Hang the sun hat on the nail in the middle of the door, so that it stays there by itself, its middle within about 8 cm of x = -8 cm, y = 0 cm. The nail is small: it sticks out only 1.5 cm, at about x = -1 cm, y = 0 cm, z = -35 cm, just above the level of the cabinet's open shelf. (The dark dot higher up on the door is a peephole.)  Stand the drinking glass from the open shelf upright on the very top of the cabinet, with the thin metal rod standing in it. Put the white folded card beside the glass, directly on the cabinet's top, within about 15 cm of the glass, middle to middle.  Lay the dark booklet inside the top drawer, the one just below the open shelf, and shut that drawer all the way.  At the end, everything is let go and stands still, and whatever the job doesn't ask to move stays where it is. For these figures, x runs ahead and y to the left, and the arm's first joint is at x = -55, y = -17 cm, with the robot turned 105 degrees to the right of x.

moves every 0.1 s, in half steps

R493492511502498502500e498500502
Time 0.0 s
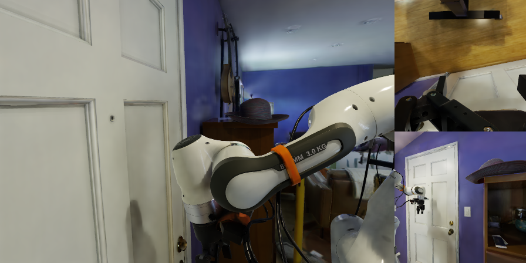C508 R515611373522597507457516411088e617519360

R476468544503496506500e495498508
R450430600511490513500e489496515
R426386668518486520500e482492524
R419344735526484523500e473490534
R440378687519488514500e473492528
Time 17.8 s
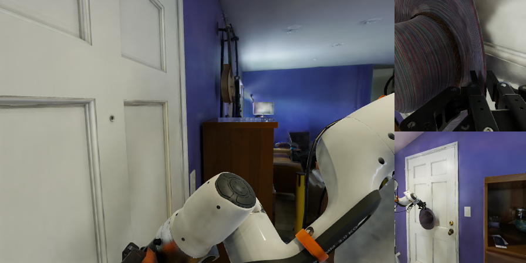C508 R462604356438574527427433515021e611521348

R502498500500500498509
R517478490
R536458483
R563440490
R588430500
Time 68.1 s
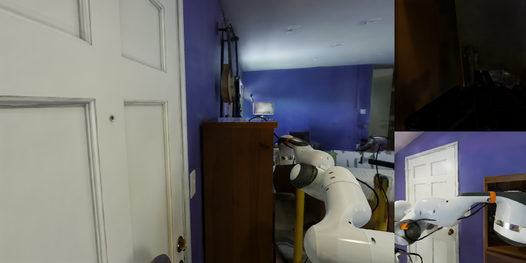C508 R557593569400507497498509600005e616584452

R549512495499504488495
R546512498501504488495
R546512506503508488495
R543512516503510488495
R538514522505512488495
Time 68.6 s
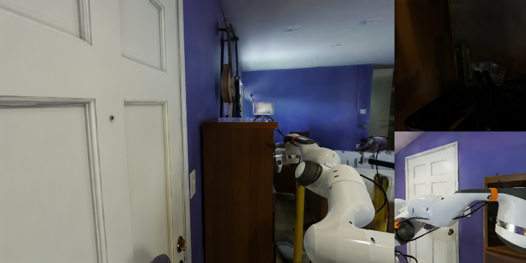C508 R567592571400509503504508600005e620581451

R536512526505514488495
R522512518505510488495
R511510507503504490495
R500510500501500492495
R487502493501496490495
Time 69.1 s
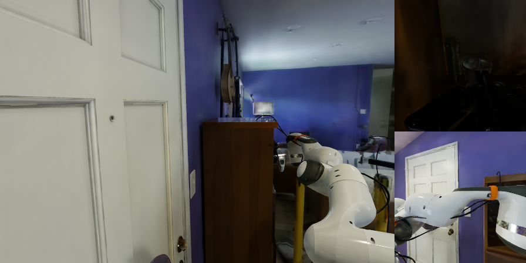C508 R571593574401511509510506599005e622580450

R477492486501492490495
R468484479501490486495
R462478472501486486495e480484502
R470484475501488486495
R482496478499490488495
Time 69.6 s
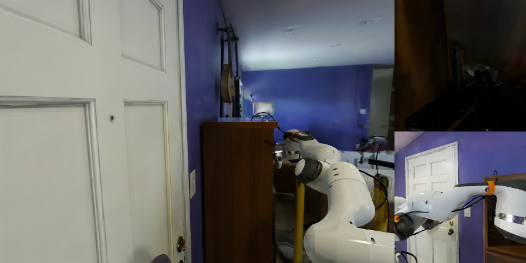C508 R566588573401513506506503600005e620578450

R492504483497492490495
R497510486497494492495
R499512486497494492495
R497510488497494492495
R497506490497496494495
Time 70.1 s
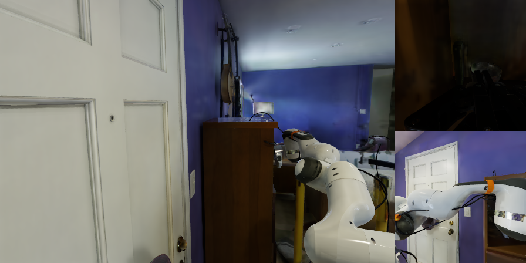C508 R566589571401516504504503600005e619577450

R496502496
hold
hold
hold
hold
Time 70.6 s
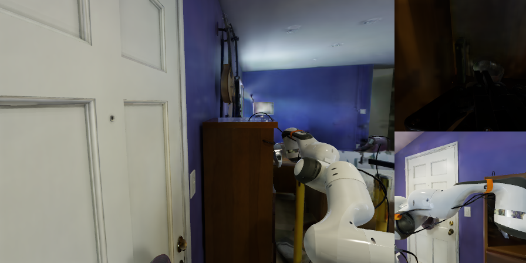C508 R565589571402518503504504600005e619577450

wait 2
R487476505503500510495
R473452509504502520495
R452424517507502533495
R437406526508506545495
R434418536508508547495
R438438542506510545495
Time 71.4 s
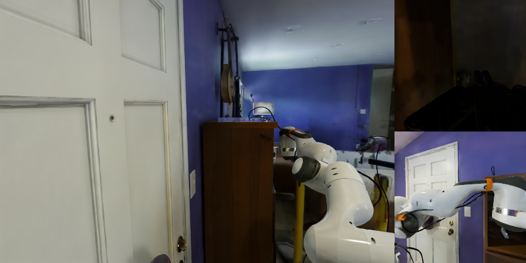C508 R557577571400504502502502600005e616577451

R450466541506512539495
R464482541507512533495
R474488540505512531495
R478490538505512529495
R478490538505512527495
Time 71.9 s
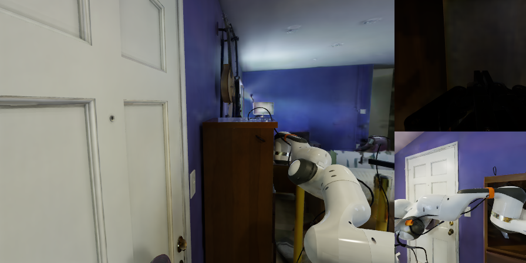C508 R548574575401487504504502600005e612581453

R478490538505512527495
R478490540504514524495
R478492540504514524495
R489492535504512520495
R499492530504512517495
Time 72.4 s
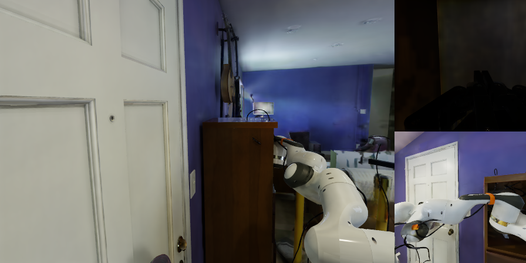C508 R542574577402479506506501600005e609585454

R505508529503510514495
R510522525503510512495
R508540525503510510495e496532504
R506552523503510508495
R504558520504508504495
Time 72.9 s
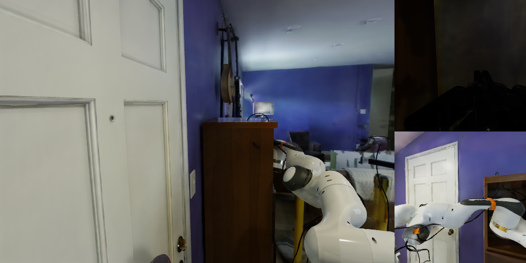C508 R542581579403478507507502600005e608589454

R500562518502508500495
R501562514502506496495e498522502
R501562510503506490495
R510544499503502486495
R521524488503498486495
